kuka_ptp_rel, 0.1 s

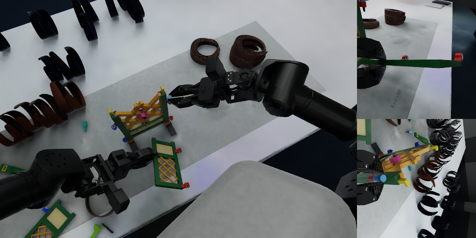R joints -16 -55 22 -123 -48 40 20, 477 -107 236, 50 71 -50, 82 -58 0, 14. L joints -110 37 -154 -107 -7 -17 15, 351 22 139, 2 -80 -61, -27 58 -77, 10. Camera 165 21 872, 34 -17 -93, -44 -90 0

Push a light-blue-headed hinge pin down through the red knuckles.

R: PTP_REL {A1 -0.21, A2 -0.14, A3 -0.35, A4 -0.39, A5 -0.51, A6 0.45, A7 -0.15}
R: GRIP(0.0)
L: GRIP(0.0)
